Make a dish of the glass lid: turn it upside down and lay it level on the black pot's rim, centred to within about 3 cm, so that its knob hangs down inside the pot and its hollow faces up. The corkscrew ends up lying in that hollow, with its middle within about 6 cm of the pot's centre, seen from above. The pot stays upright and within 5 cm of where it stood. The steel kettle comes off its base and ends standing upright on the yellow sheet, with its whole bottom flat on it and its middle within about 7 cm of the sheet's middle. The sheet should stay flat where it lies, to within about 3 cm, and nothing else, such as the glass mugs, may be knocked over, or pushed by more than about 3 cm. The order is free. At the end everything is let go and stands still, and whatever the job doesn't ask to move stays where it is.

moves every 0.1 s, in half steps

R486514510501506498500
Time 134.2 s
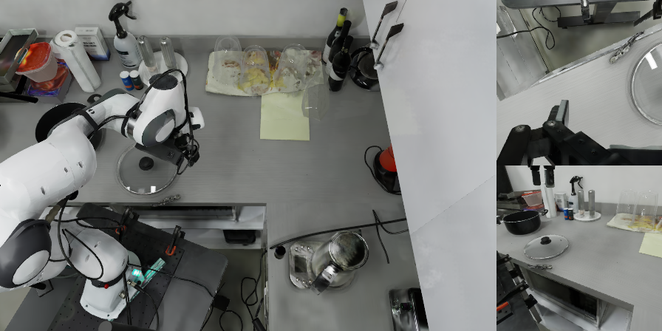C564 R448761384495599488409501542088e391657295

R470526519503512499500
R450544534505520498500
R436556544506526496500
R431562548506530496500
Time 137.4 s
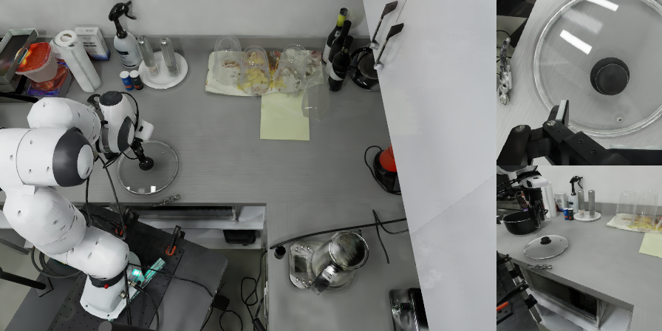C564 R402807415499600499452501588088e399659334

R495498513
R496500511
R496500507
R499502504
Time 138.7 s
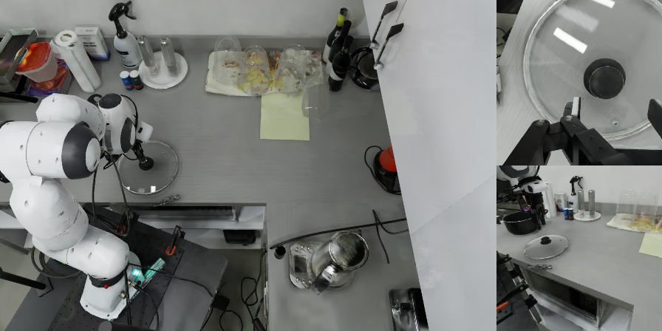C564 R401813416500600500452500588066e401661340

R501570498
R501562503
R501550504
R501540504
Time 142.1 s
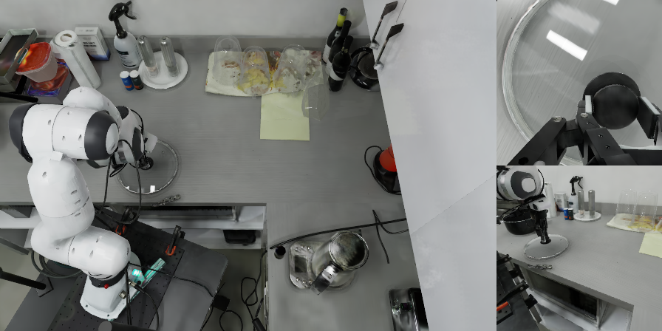C564 R400828417499600500454500589045e405669355

R467348516498516499490
R460326518499520497490
R471360511501514498490
R459370514501518498490
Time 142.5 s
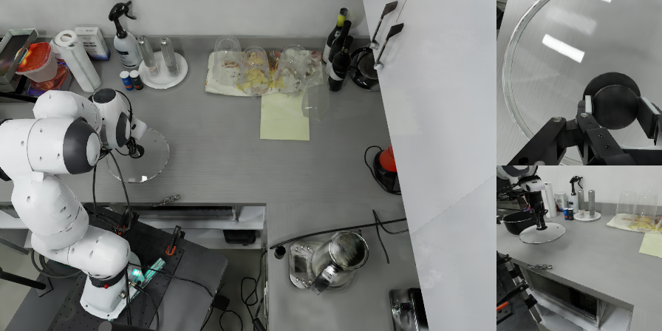C564 R394809421499600501463499593045e399661340

R445378517498524499490
R428398526497528501490
R414412536497530501490
R411428539497528501490
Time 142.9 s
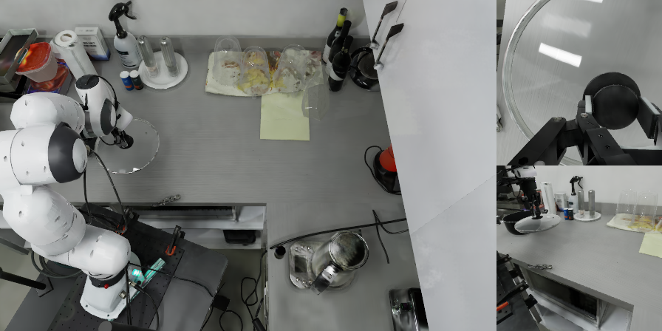C564 R386797425500600501476499597045e395659334

R408448540497528501490
R409462543497528501490
R408474547497526503490
R409482551496526501490
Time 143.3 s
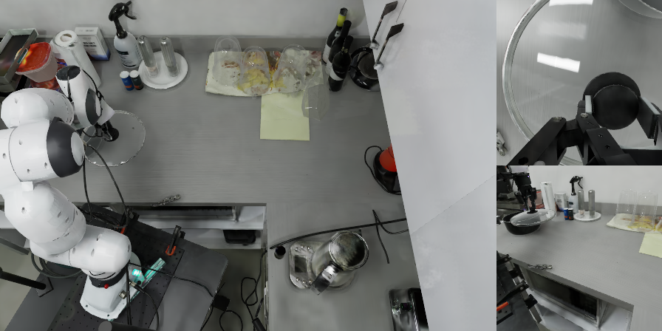C564 R373794430500600502489498599045e394659336

R410484554496526501490
R409484556496524501490
R407482557496524501490
R407482557496524501490
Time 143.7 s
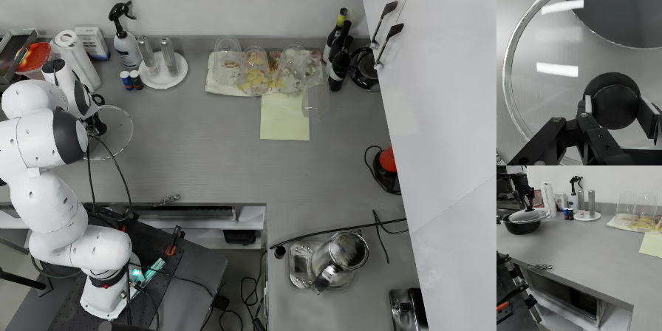C564 R360794437500600502502498600045e392662344

R407480557496524501490
R407480557496526501490
R407480557496526501490
R412480554496524501490
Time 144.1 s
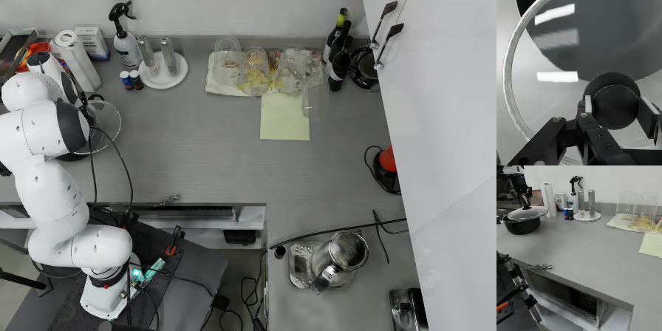C564 R347794444500600501515499599045e390666351

R432480544496518501490
R444480540496514499490
R454478535496514499490
R457476532496512499490
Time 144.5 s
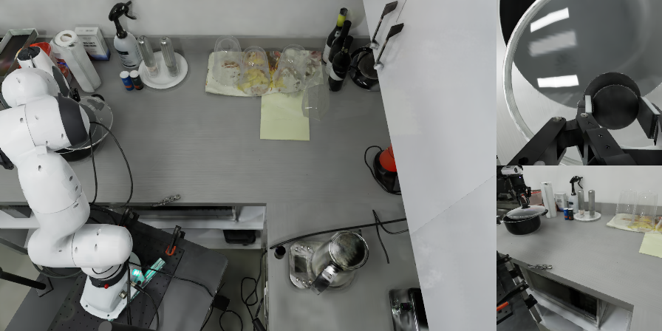C564 R339795448499600501522499597045e388670356

R461476529498510499490
R464474524498508499490
R470474519498508499490
R475474517496506499490
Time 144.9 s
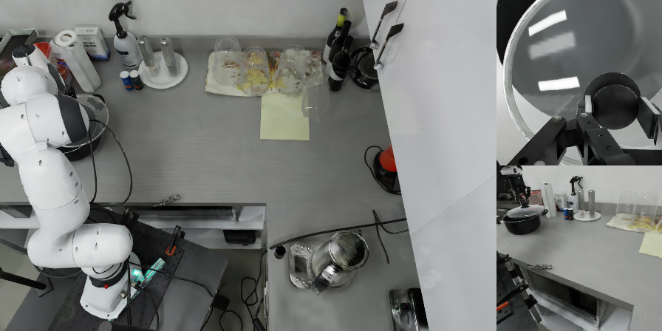C564 R334795451499600501528499596045e386672359

R477474518496506499490
R477474518
R477474518498504499490
R481474513
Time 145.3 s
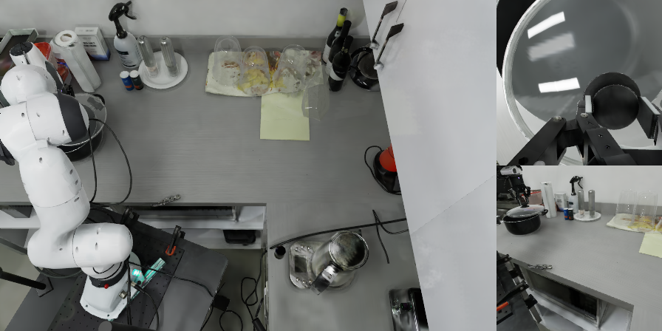C564 R332795453499600501530499595045e385674361

R486472510
R489472507
R492472506
R494472504
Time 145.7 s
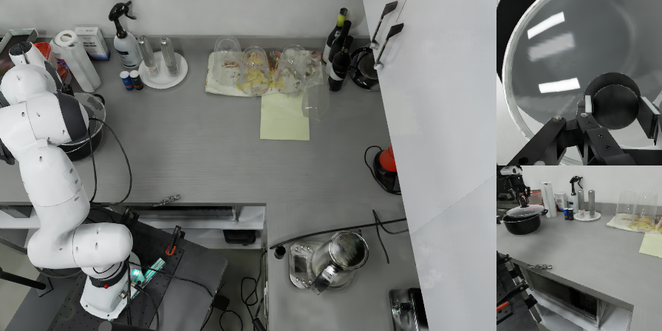C564 R331795453499600501530499595045e385674361

R494472504
R494474504
R496480501
R497488497
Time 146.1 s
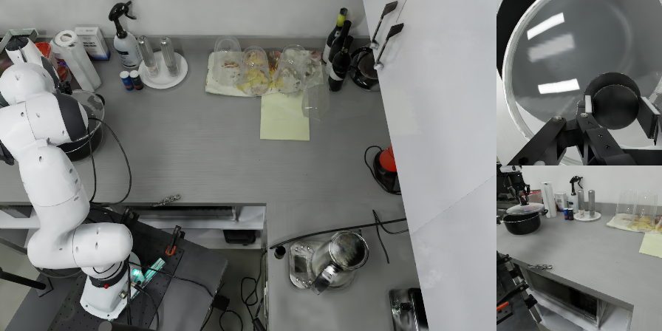C564 R331792454500600501530500595045e384674361

R498496495
R498498493
R500498494
R500498494
R500498494
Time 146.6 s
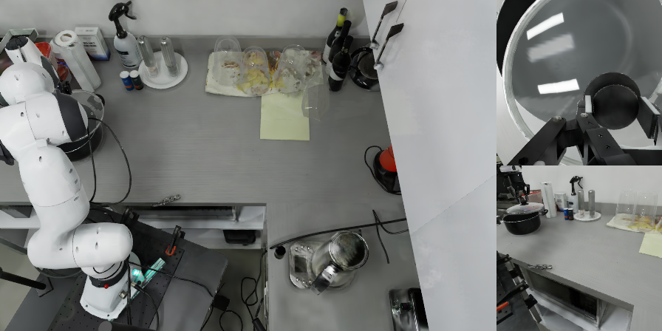C564 R330792454500600500531500595045e384674361

R499498496
R501498496
R501498496
R502500494
R502500494
R501502496
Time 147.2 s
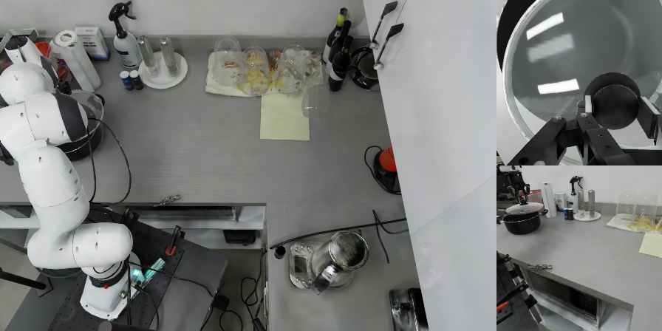C564 R330792454500600500531500595045e384674361

hold
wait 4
R499516502
R499528502
R499538504
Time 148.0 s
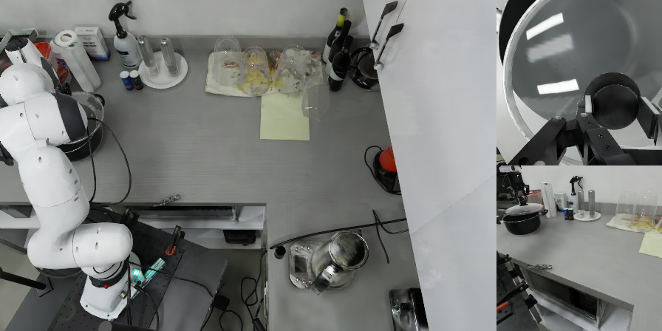C564 R331793452500600499531501595045e384674361

R495542509
R495542515
R494540517
R495536520
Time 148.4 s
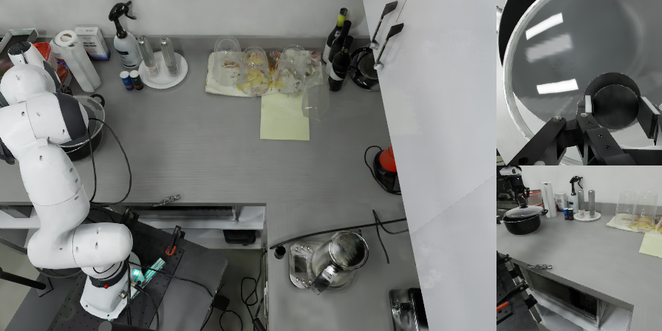C564 R330797451499600498531502595045e384675362

R495536520
R497534520
R498534518
R498530518
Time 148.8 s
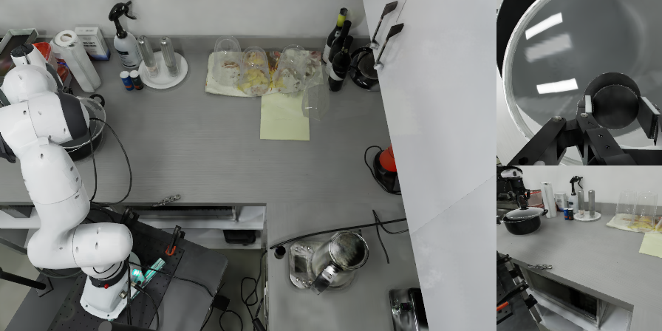C564 R330799451499600498531503595045e384676363

R496524518
R496520518
R496518518505500498490
R496516518505500498490
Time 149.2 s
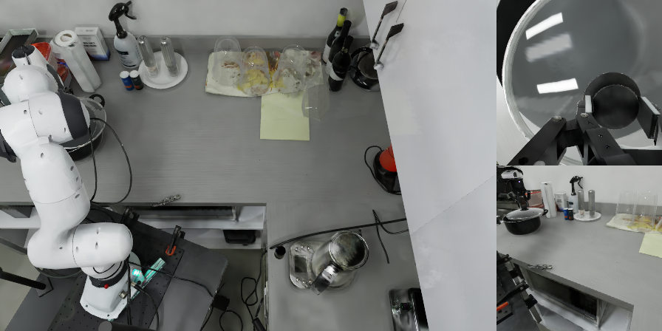C564 R330800452499600498531502595045e384676364

R497516516
R495512513
R496506511
R497500509
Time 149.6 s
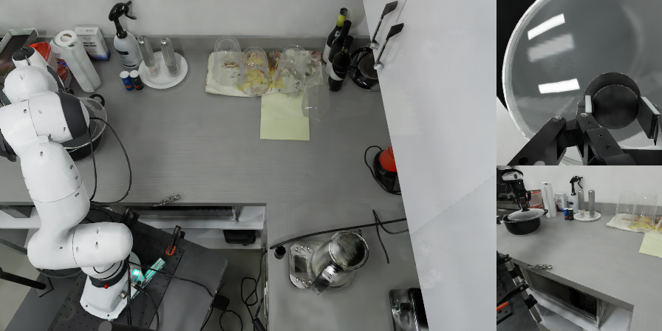C564 R330802453500600500530500595045e383677365

R498500506
hold
hold
hold
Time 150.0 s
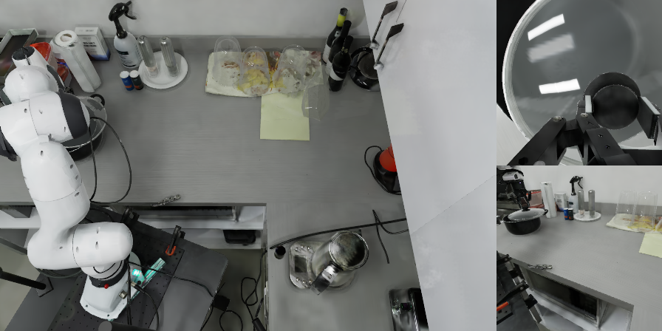C564 R330802454499600500531500595045e383678365

hold
hold
R501500498500500500515
R501500498500500500515
R501500498500500500515
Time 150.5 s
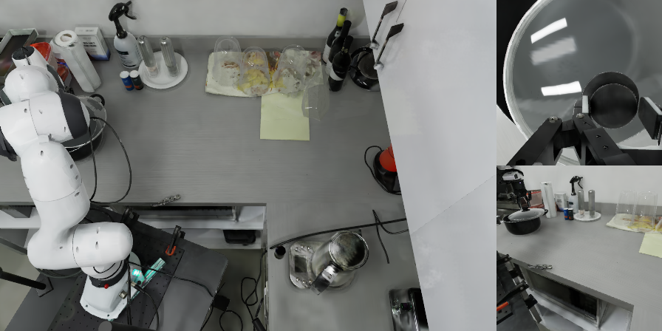C564 R330802455499600501531500595055e383678365

R501502496498500499509
R503504491
R503506491
R503506491
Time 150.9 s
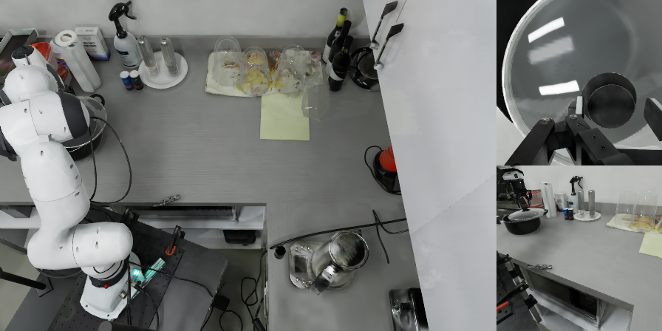C564 R330801455499600501531500595060e383678365

R503506491
R503504492
R502504494
R501504496
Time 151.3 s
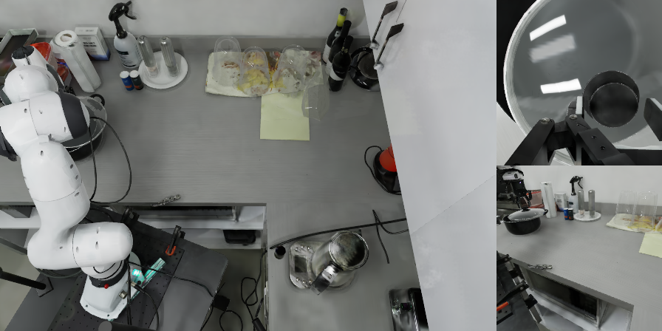C564 R330802454500600500531500595060e383678365

hold
R501480498496502505500
R500458500492506510500
R514452503482514521500
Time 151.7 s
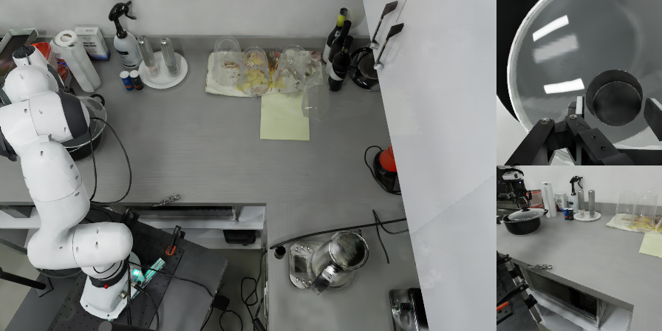C564 R330801453498600497534503594060e384677365

R529452508474518531500
R544462515470520538500
R551476517469520540500
R549484519469520542500
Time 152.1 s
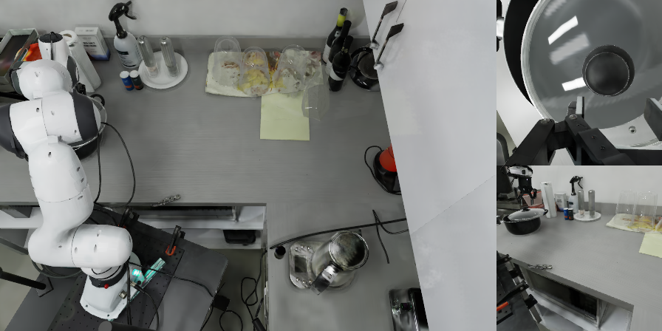C564 R338796453482597484543523587060e391677366

R542492521468520544500
R534494524467522546500
R533496528467522546500
R534494531469522547500
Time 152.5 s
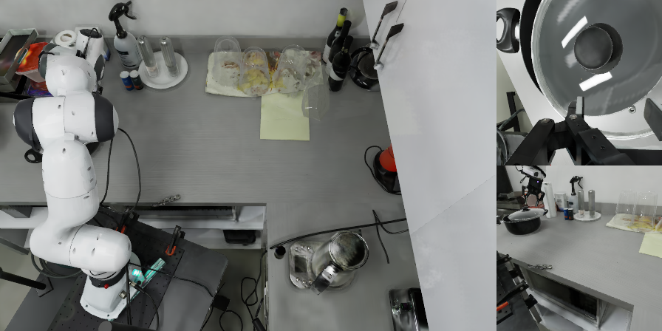C564 R346796454462588471548545575060e399681370

R535492533469522547500
R537492534469524547500
R539490534471524547500
R538490536471524547500
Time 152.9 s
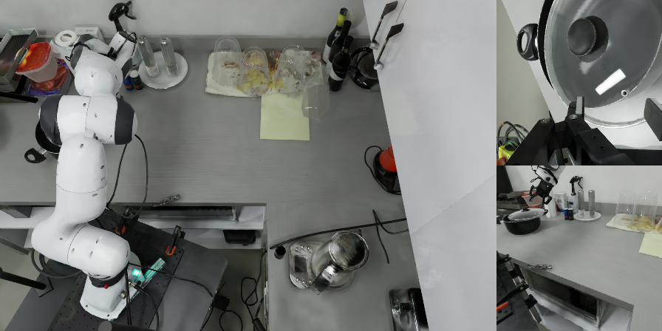C564 R354796455442573464546566559060e408689375

R540490537471524547500
R536494536471526547500
R534500537471526547500
R524514534471528547500
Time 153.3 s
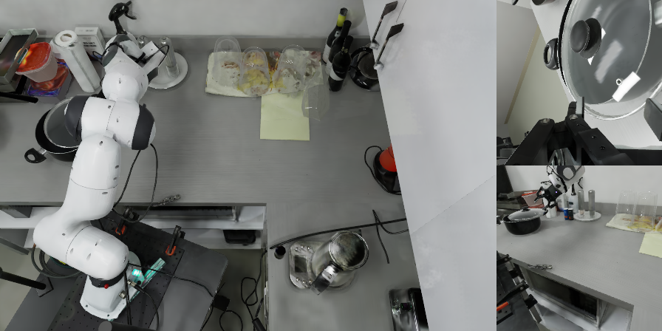C564 R360796456426556462539581544060e416698379

R516524533469528547500
R511532531467530546500
R506536532468530544500
R506536532469528542500
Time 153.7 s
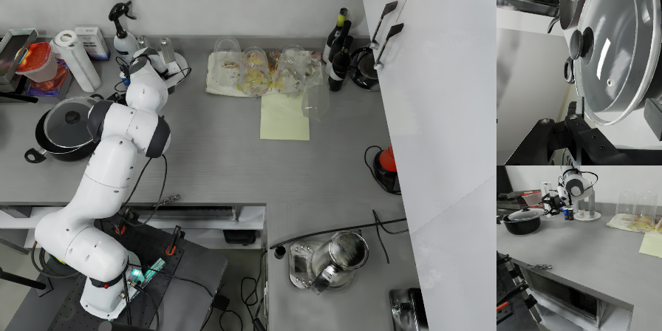C564 R362802457413533465526593525060e424711382

R509530530473526537500
R509522530476522532500
R509508530486516523500
R509502530489514520500
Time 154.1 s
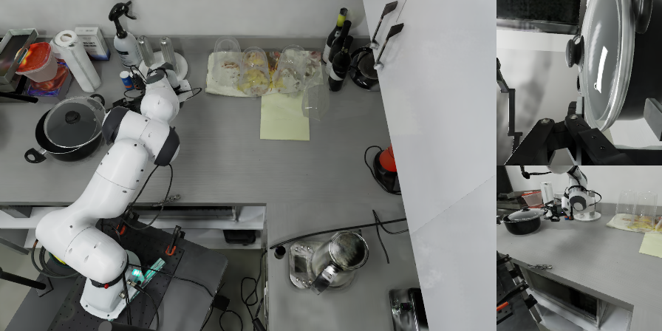C564 R362808458406516471513599510060e428723384

R509498529490514518500
R510500527490514518500
R513504524487514519500
R513508524487514519500
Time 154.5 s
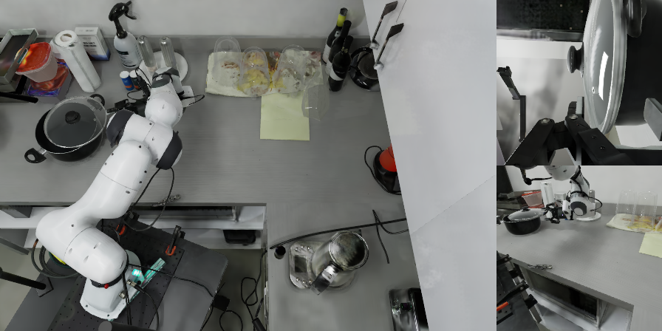C564 R362810459404507474507600504060e429728384

R513506524490514518500
R511500523494512513500
R512494521497508509500
R512488521500506506500
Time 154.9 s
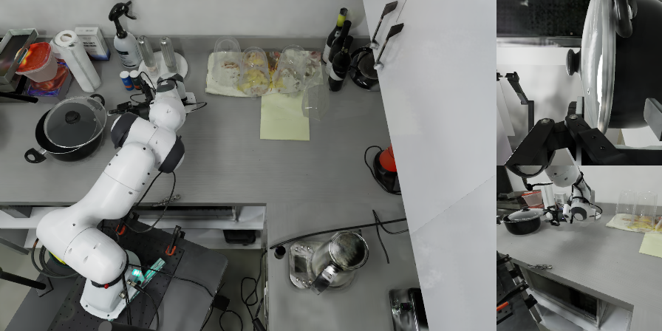C564 R363812459403502477502600500060e431732384

R509486522500506506500
R510488520501506504500
R509492516501504504500
R508498509
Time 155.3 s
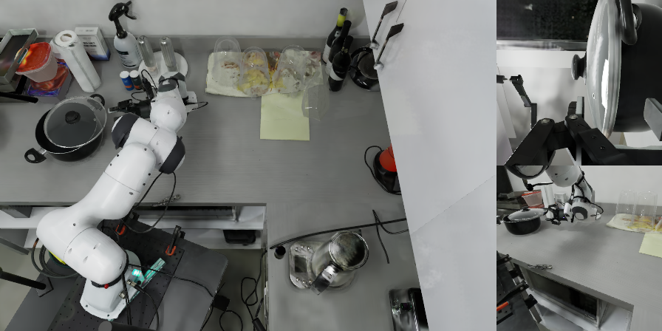C564 R364810461402501479501600500060e431733384

R504500506
hold
hold
hold
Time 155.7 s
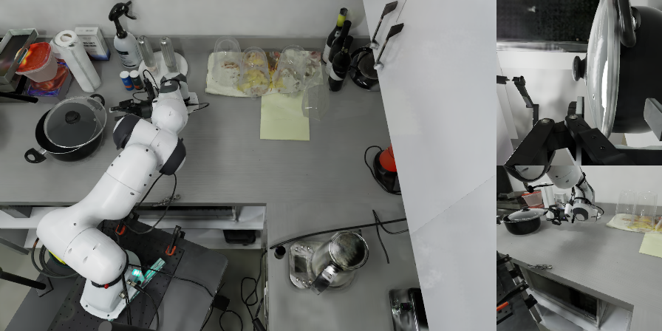C564 R364811462402499480499600500060e431734384

hold
hold
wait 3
R479500493498500499484
R463500490499500497484
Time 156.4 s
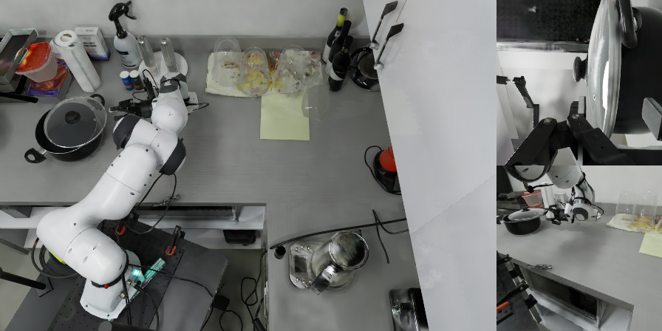C564 R363810462402499480499600500053e431734384

R452500486501500498487
R458504488
R462506489
R470506490502502494500
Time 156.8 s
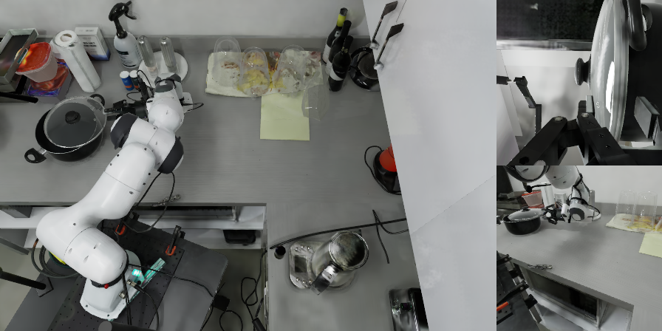C564 R358810460402497478497600499044e429734385

R472504490502504494500
R474504491502504494500
R474504491504504493500
R476504490504504493500
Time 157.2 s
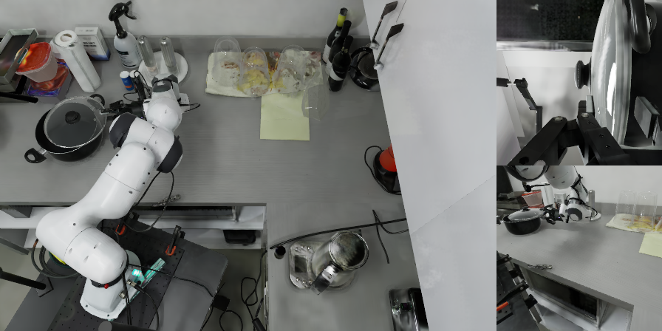C564 R355810460402497478497600498044e429734385

R474504489504504493500
R479504488504504493500
R484506490504504493500
R490506492506502494500
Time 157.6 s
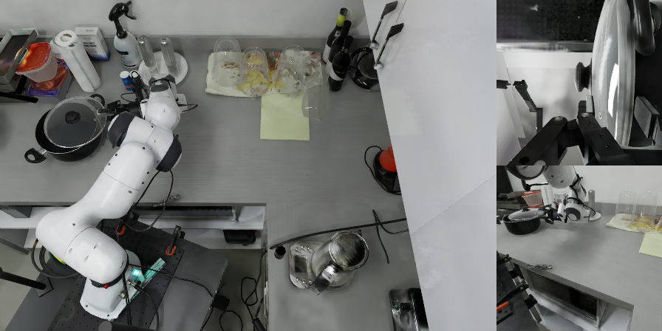C564 R352810459402496478497600497044e428733385

R494506494506502494500
R494506494506504494500
R494506494506504494500
R494504492504502493500
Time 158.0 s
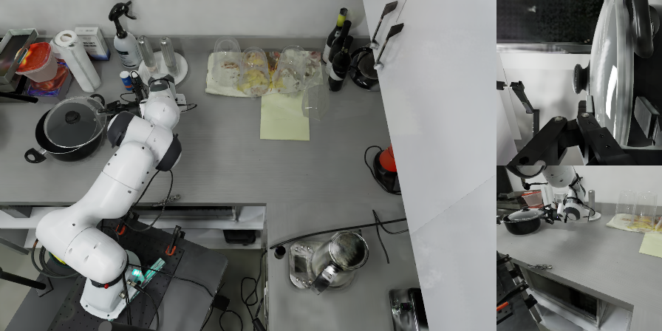C564 R352810460402498479498600499044e428731385

R497502490
R499502491
R502504494
R503504497
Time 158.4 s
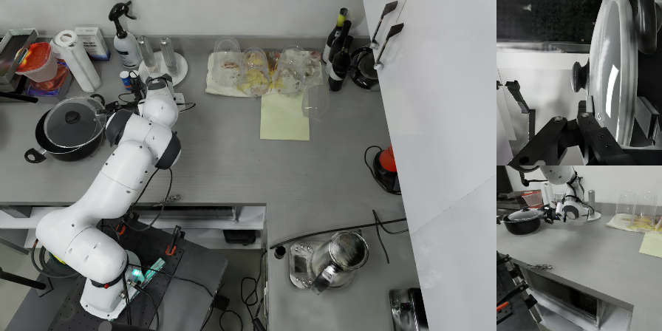C564 R351810459402501479501600500044e428729385

R503504499
hold
hold
hold
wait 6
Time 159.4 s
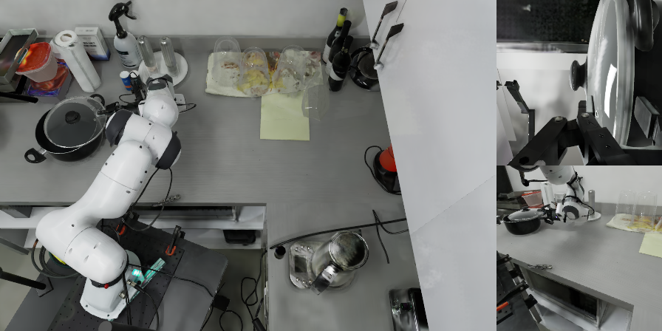C564 R352810458402501480501600500044e428729385

R499498504501500503460
R499498504501500503460
R499500504501500503460
R499500502499500502468
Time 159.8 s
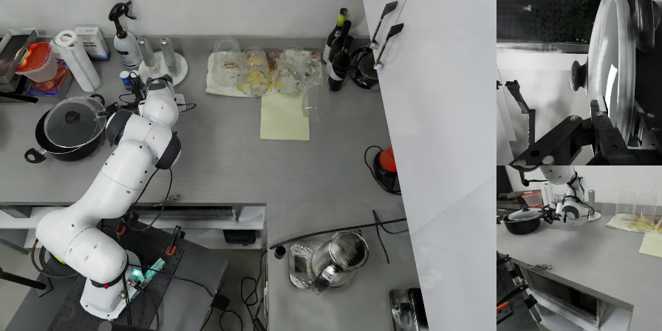C564 R351810458402500480500600500023e428729385

R499500502499500502477
R499504502500500500478
R501504503500500500478
R502504501500500500478
R499504502
R501504503
R502504501
R502504501
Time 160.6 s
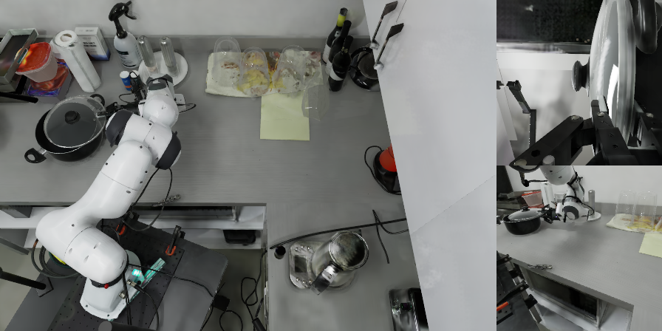C564 R351810459402500480500600500022e428729385

R501478498
R502454494
R503428492503500486490
R506406489505500474490
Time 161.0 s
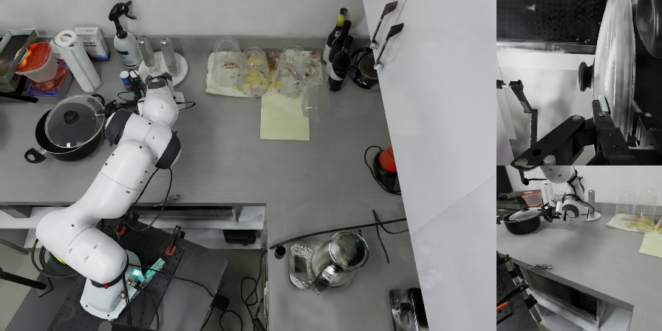C564 R351806460402500479500600502019e428726384

R506402483506500458480
R507404479505502447482
R507412473504502440484
R503416465504502438484
